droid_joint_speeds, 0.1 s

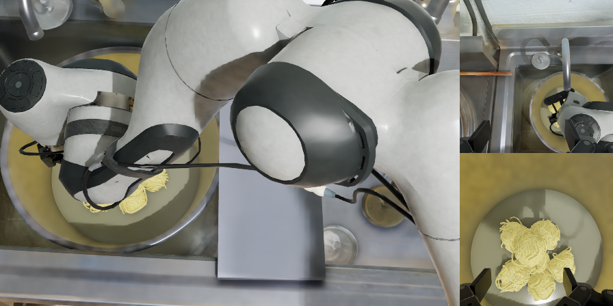R joints 35 56 22 -95 -48 142 68, 388 227 -91, 17 -7 -98, 33 -94 12, 88. L joints 3 -63 6 -161 3 124 8, 350 355 385, 46 0 -89, -3 -100 -2, 90. Camera -39 -14 950, 38 1 -92, 3 -100 0

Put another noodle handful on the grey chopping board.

[-0.01, 0.00, 0.01, -0.01, -0.02, 0.00, 0.01, 0.01, 0.00, 0.00, 0.00, 0.00, 0.00, 0.00, 0.00, 0.00]
